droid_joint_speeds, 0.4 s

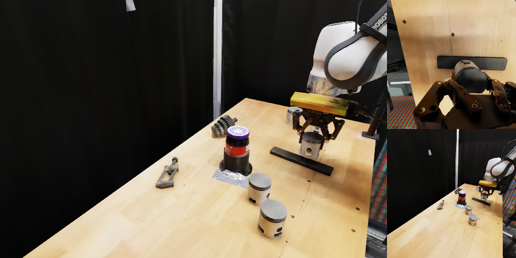R joints 2 15 -14 -136 10 149 73, 491 -101 74, -2 2 -100, 100 -5 -3, 58. Camera 412 612 475, 53 -69 -48, -80 -60 -3

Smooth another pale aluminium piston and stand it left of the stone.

[0.04, -0.10, 0.01, -0.24, -0.05, 0.15, 0.07, 0.80]
